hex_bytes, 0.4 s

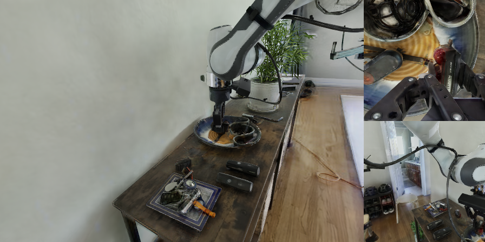R 118 344 643, 0 100 2, -32 2 -95, 39. Camera 437, -4 43 90, 100 8 0

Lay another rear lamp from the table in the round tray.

80D7CC96B7F98077A3FF3
